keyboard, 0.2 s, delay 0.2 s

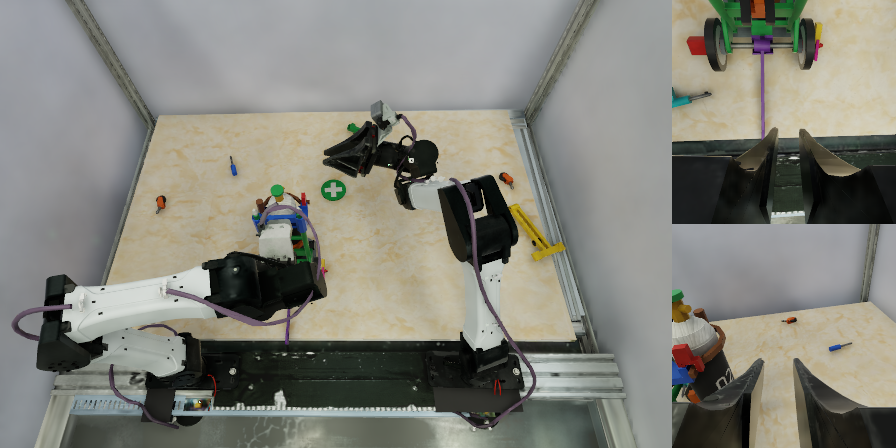R -41 705 572, -96 -26 9, 6 13 99, 23. L -122 771 295, 9 77 63, 99 -11 -1, 18. Camera 946, -3 87 49, 100 4 0

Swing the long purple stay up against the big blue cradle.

R> x1 L> a5 f23 s15 k2 j2 z6
